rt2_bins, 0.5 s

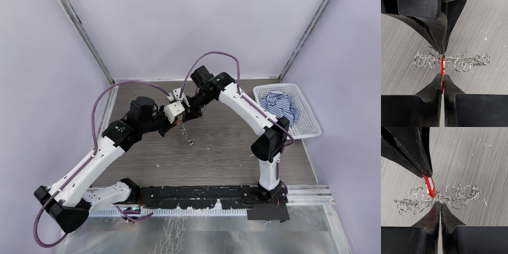R 281 58 234, -24 76 -61, 95 31 1, 3. L 250 94 256, 51 -67 -54, -85 -49 -19, 4. Camera -112 15 856, 49 2 -87, 0 -100 -3

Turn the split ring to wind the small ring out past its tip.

0 128 128 128 128 127 129 255 127 128 128 128 127 128 255
